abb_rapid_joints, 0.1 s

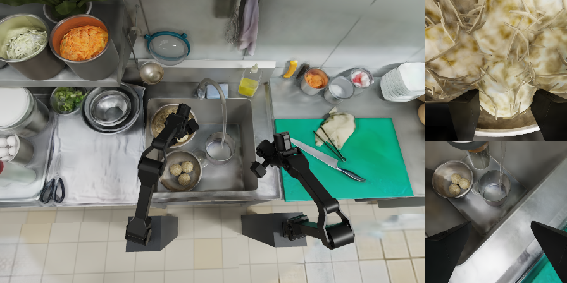R joints 14 86 51 -32 -14 -28, 309 -188 384, 32 33 -89, 71 -70 -1, 86. L joints -18 144 103 -44 -1 -50, 452 166 223, 7 -2 -100, 53 -84 5, 51. Camera 57 77 1403, 30 -6 -95, -2 -100 5
T_ROB_R: MoveAbsJ [14.2,85.5,51.0,-31.7,-14.2,-27.9], vmax, fine, tool0;
T_ROB_R: g_MoveTo 85.5;
T_ROB_L: MoveAbsJ [-17.7,144.1,102.5,-44.0,-0.5,-50.0], vmax, fine, tool0;
T_ROB_L: g_MoveTo 50.5;

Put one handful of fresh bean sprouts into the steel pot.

T_ROB_R: g_MoveTo 86.0;
T_ROB_L: MoveAbsJ [-17.8,143.2,102.5,-44.9,-0.5,-50.0], vmax, fine, tool0;
T_ROB_L: g_MoveTo 45.7;
